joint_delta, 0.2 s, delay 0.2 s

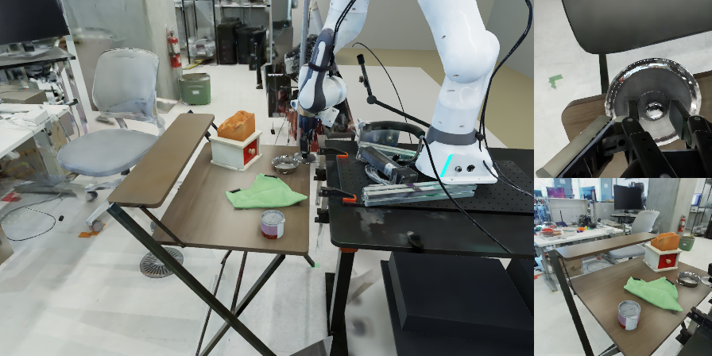R joints -25 37 -2 -135 12 173 -28, 415 -232 19, 0 0 -100, 16 99 0, 37. Camera 382 1009 675, 13 -84 -53, -99 -15 0

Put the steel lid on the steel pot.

R500500500500500500500463
